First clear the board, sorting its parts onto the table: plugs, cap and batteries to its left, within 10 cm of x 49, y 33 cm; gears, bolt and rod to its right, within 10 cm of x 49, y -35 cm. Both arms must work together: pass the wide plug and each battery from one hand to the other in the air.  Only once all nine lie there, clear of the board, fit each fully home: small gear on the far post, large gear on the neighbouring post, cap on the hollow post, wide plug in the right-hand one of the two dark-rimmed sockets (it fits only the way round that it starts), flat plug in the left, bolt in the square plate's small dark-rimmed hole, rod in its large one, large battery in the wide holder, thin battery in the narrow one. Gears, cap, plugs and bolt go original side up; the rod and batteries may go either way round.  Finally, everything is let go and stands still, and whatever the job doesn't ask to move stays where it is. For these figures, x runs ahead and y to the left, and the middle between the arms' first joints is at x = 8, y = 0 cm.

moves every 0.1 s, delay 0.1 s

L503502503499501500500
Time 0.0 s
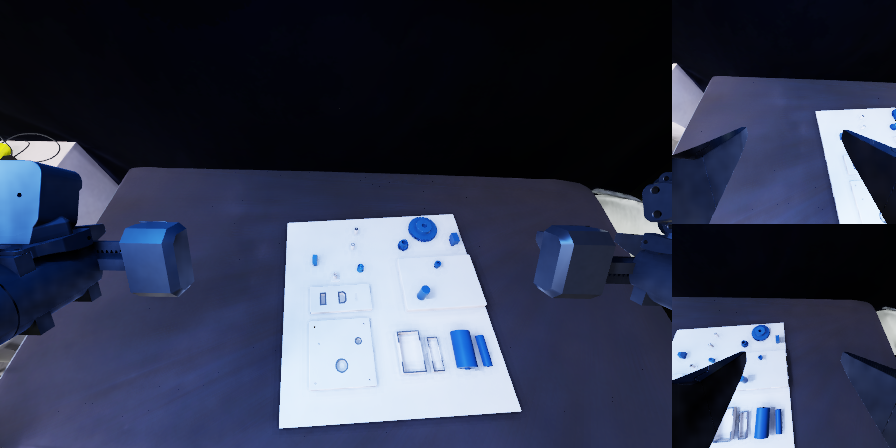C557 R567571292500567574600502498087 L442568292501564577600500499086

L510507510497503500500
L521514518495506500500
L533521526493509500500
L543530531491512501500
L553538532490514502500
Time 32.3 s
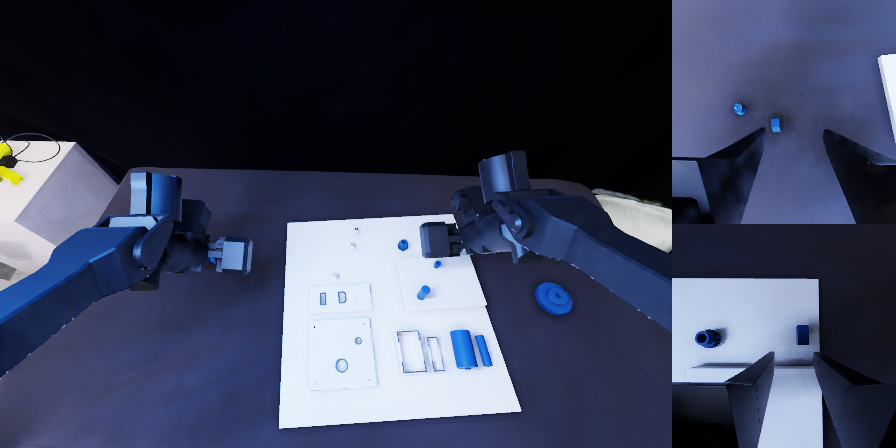C557 R545626323494591540599500515035 L437623314499589546600504495052

R445504506500487500500
R478502501500495500500
R496501500
R501502499
hold
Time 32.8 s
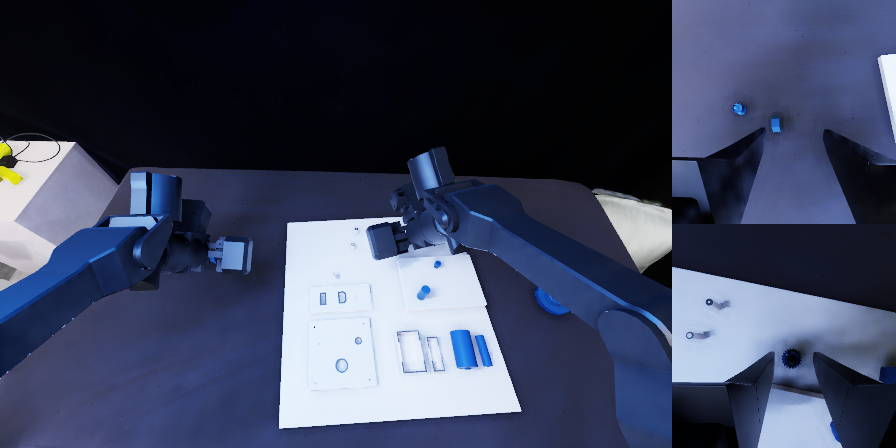C557 R532627325490591539596500526035 L437623314499589546600504495052

hold
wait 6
R499503500
R499505500
R500508500
R500510500
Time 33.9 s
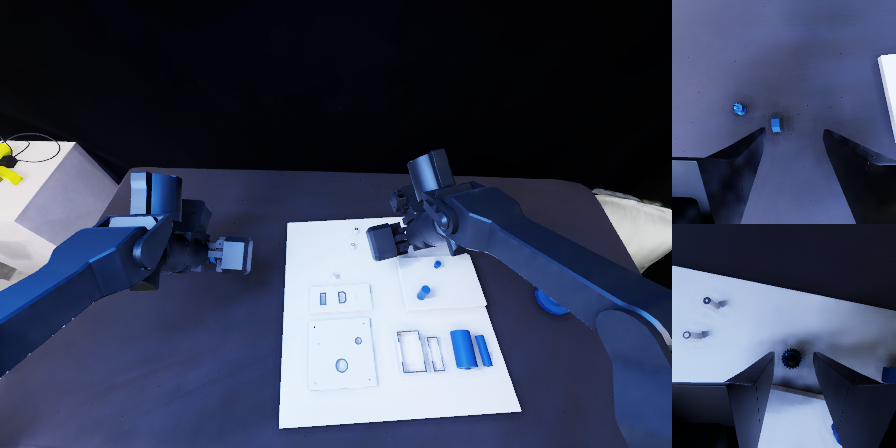C557 R532629324490591540597500526035 L437623314499589546600504495052

R500507500
R500504500
R500501500500500501465
R500501500500500500465
R500500500500500500481
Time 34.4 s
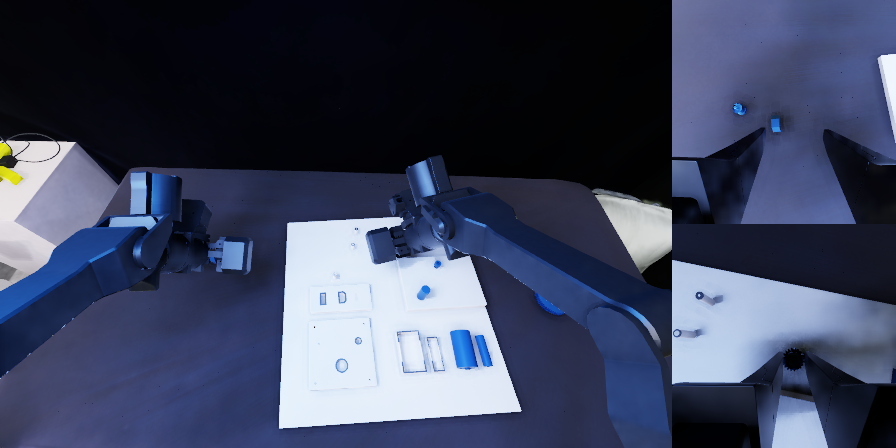C557 R531631324489591540596500526012 L437623314499589546600504495052

R500500500500500500488
R501500500500500500488
R500500500500500500488
R500495500
R500490500
R516478491500504500490
R532468483500508500490
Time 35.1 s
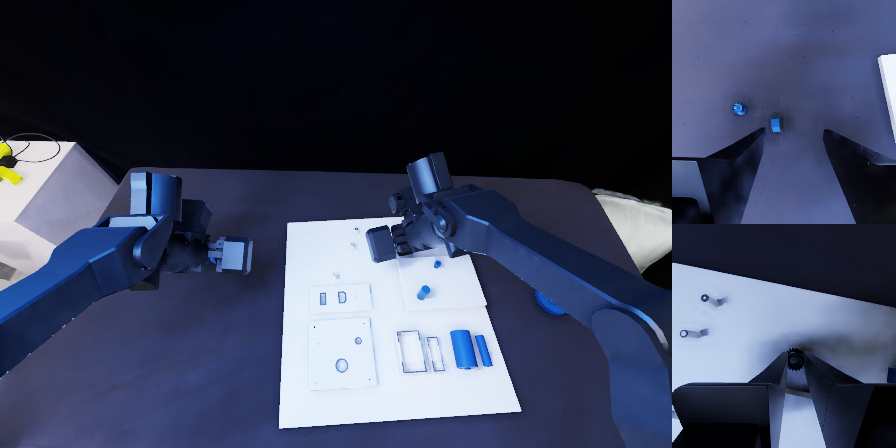C557 R533627323489591540597500525012 L437623314499589546600504495052

R525479487500506500490
R509493495
R499501499
hold
hold
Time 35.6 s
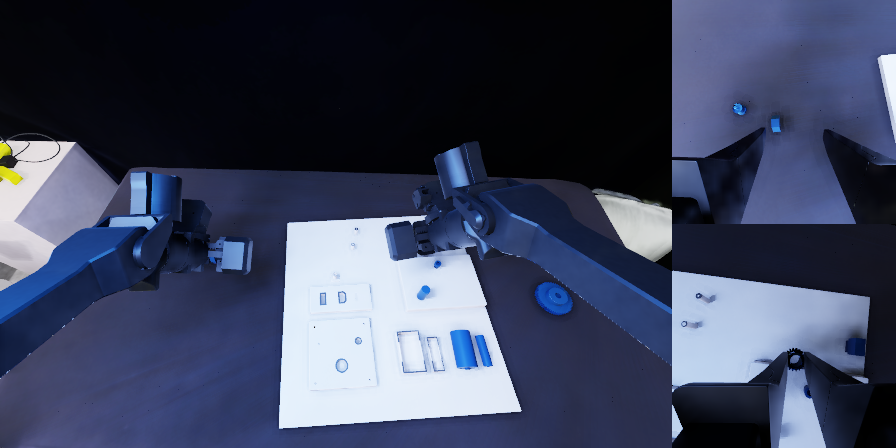C557 R539621320492591541598500519012 L437623314499589546600504495052

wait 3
R507501498500502500490
R527504493500506500490
R552508486499511500490
R569511477499516500490
R575513467500518500490
